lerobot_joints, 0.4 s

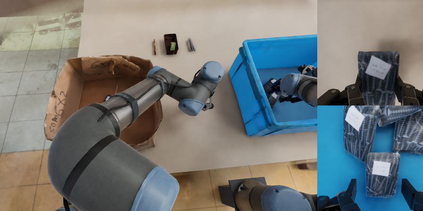R joints -109 -105 -119 -44 101 21, 447 -587 62, 9 16 -98, -64 -75 -18, 65. L joints -128 -124 -91 -51 94 141, 462 -159 52, 10 1 -100, -1 100 1, 44. Camera 119 55 835, 39 -5 -92, -9 -100 2
{"right_j1.pos": -108.6, "right_j2.pos": -105.1, "right_j3.pos": -118.8, "right_j4.pos": -44.2, "right_j5.pos": 100.9, "right_j6.pos": 21.1, "right_grip.pos": 75, "left_j1.pos": -128.2, "left_j2.pos": -123.5, "left_j3.pos": -91.4, "left_j4.pos": -51.1, "left_j5.pos": 93.8, "left_j6.pos": 140.8, "left_grip.pos": 51}

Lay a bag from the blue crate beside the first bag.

{"right_j1.pos": -108.2, "right_j2.pos": -107.8, "right_j3.pos": -120.5, "right_j4.pos": -39.2, "right_j5.pos": 101.3, "right_j6.pos": 21.4, "right_grip.pos": 74, "left_j1.pos": -128.1, "left_j2.pos": -125.5, "left_j3.pos": -92.4, "left_j4.pos": -48.1, "left_j5.pos": 93.9, "left_j6.pos": 140.8, "left_grip.pos": 5}
